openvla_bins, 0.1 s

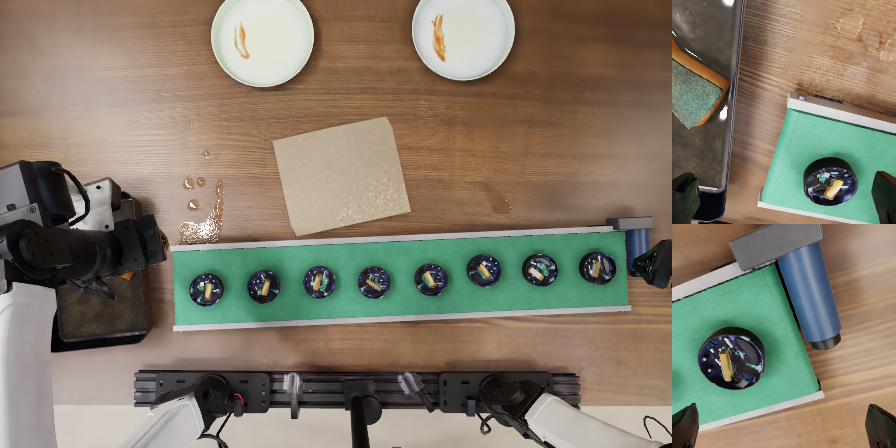R 504 73 622, 0 1 100, 96 29 0, 83. L -300 39 611, 1 2 100, 95 -31 0, 82. Camera 749, 0 -1 -100

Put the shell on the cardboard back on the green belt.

128 128 128 128 128 128 225 128 128 128 128 128 128 225
